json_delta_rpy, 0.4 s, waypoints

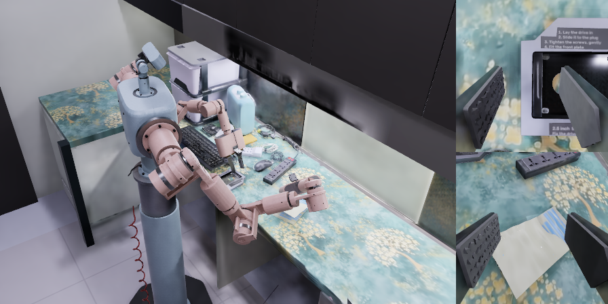R 515 -265 150, 19 71 -67, 98 -9 18, 56. L 421 84 46, 13 -40 -91, -95 -32 0, 46. Camera -258 -1453 1292, 31 76 -56, 93 -38 0

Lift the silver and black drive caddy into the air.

{"right": {"position": {"x": 0.0, "y": 0.0, "z": -0.1}, "rotation": {"roll": 0.1, "pitch": 0.0, "yaw": 0.0}, "grip": 0.68}, "left": {"position": {"x": 3.0, "y": 0.3, "z": -25.2}, "rotation": {"roll": -0.4, "pitch": -0.1, "yaw": -0.2}}}
